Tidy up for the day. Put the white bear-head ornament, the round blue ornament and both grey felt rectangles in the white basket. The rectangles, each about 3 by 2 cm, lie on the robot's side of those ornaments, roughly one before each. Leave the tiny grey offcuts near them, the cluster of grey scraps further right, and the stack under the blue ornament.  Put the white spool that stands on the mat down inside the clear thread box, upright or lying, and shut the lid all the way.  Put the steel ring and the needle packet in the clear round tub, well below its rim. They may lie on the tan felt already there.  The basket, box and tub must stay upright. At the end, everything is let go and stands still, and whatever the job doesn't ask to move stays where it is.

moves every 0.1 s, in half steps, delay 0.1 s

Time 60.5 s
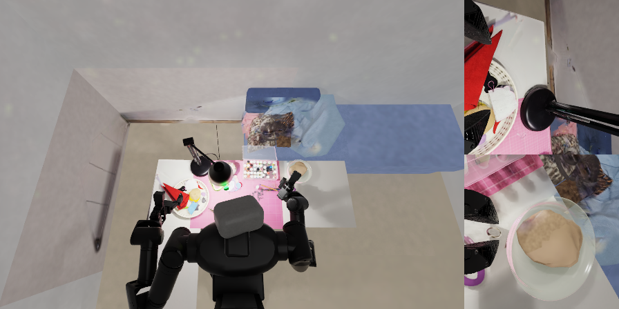C570 R591848321532585543580500440015e578781213 L407811301509571570599500487091e409752177

R500500500500500500486
R502500500500500500486
R502498500500500500486
R500490500
R500482498
R502472498
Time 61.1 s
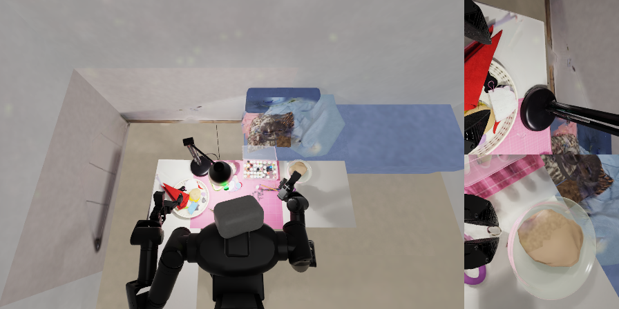C570 R591846321532585542580500440015e579781212 L407811301509571570599500487091e409752177

R504468496e530490496
R504478498e528490498
R502492500
R496500498
hold
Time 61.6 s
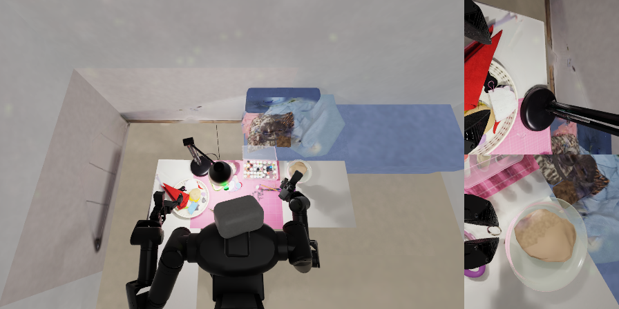C570 R591842321532585543580500440015e583779212 L407811301509571570599500487091e409752177

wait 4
R500478500
R502454500498498500490
R516432505500496500490
R527422510e537490516
R533444510500486500490e557480518
R531470512496472500490
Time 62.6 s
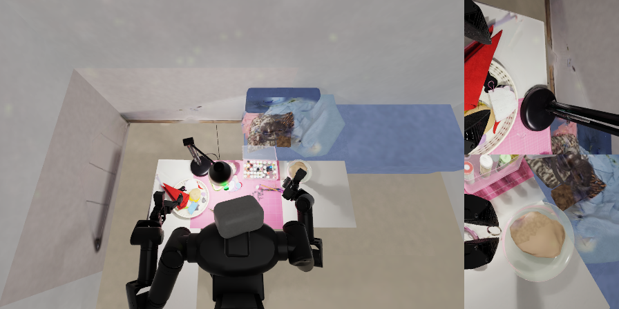C570 R593828321527586543584501446015e590776215 L407811301509571570599500487091e409752177

R549498511490460501490
R559512512486450503490
R563520510488456503490
R551524509490462503490
R538540503492478501490
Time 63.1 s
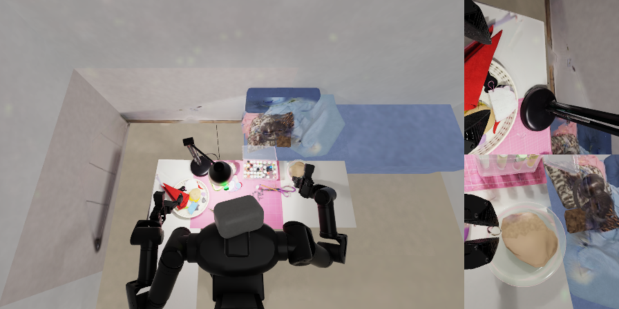C570 R603832323506591542599501484015e609765221 L407811301509571570599500487091e409752177

R534548506496492498490
R516550501e510488503
R512540499
R506524496498498498514
R502510496498498500509
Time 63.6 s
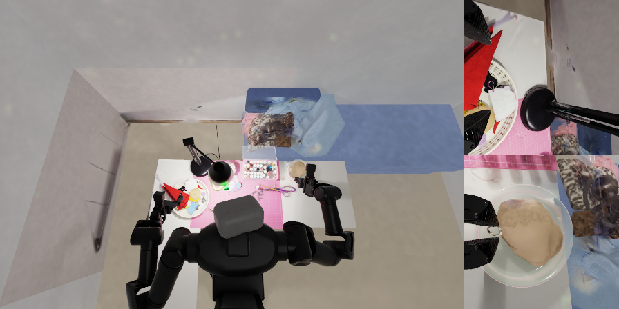C570 R607842323505591540599500488016e614761223 L407811301509571570599500487091e409752177

R502500500500500500507
R504500500
hold
hold
hold
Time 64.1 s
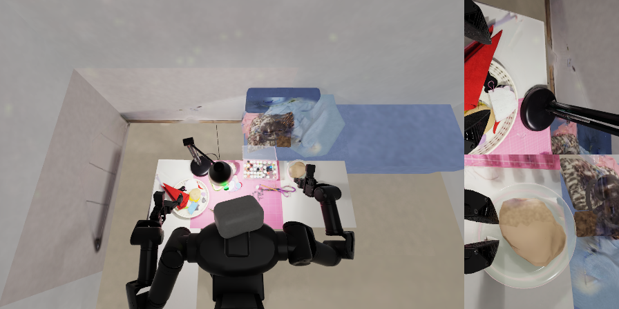C570 R607842323505592540599500488023e614761223 L407811301509571570599500487091e409752177

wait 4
R492482499
R484464495
R455460491498500500505
R435468486496500500505
R396486481496500504514
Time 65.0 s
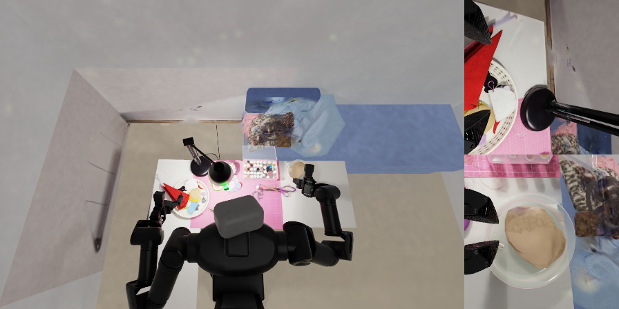C570 R600835321506592538599499487026e611764223 L407811301509571570599500487091e409752177

R376500472494500502512
R361510467492498505518e460536503
R364510471492498505513e462530507
R388520473492498503513
R405528482494498502508
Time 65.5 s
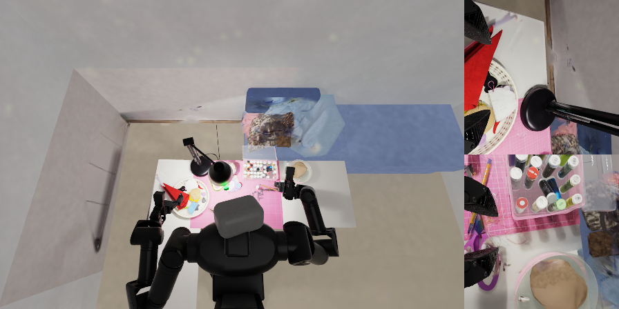C570 R570838313505595532599500485048e601772224 L407811301509571570599500487091e409752177

R443530494498498500505
R464532498
R488520501
R492508499
hold
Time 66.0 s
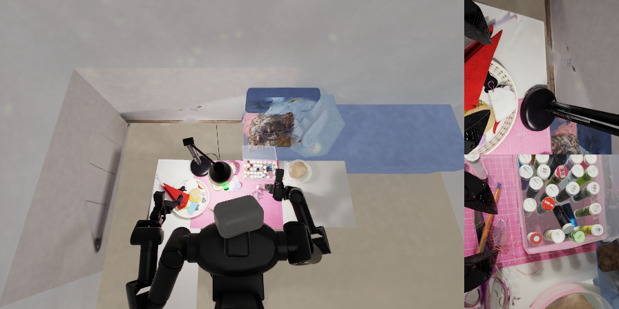C570 R563843312505595531599500486053e595777224 L407811301509571570599500487091e409752177

hold
hold
R500504502500504502500
R500506504500508500500
R502506502498508500500
R500508502498506500500
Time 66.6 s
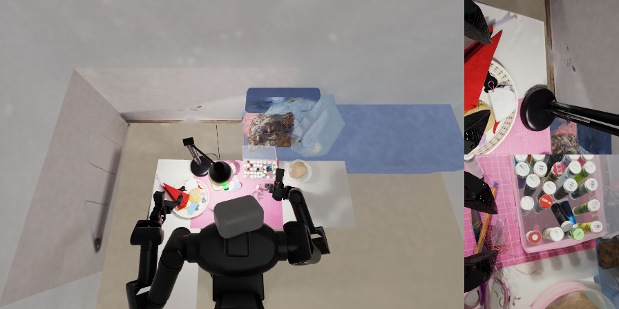C570 R563844313506595530598500482053e593777224 L407811301509571570599500487091e409752177

R500508504500506500500
R500508502500506500500
R500508500500506500500
R500510500
R498510498
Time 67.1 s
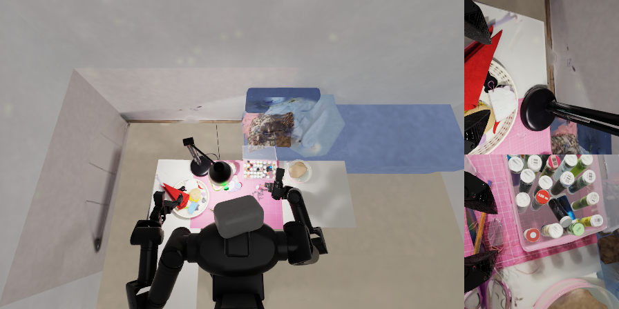C570 R563846314507595530597500477053e592778224 L407811301509571570599500487091e409752177

R500510500
R500510502
R500510502
R500506500
R500506500
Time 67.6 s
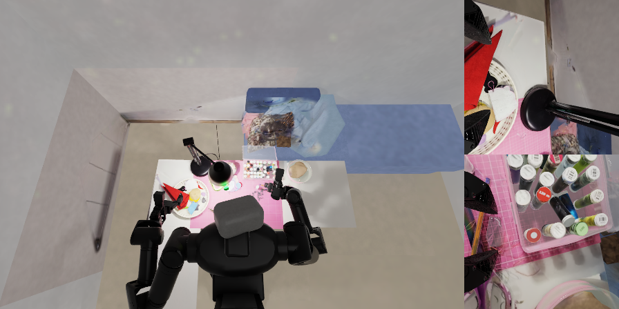C570 R563848314507595530597500477053e591778224 L407811301509571570599500487091e409752177

R500506500
R500508498
R500508498
R500508498
R500500500
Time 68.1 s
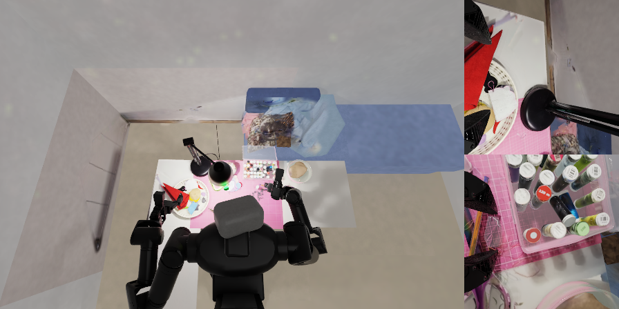C570 R563849314507595531597500477054e591778224 L407811301509571570599500487091e409752177

R500500500
hold
hold
R498500498500500500460
R498500498500500500460
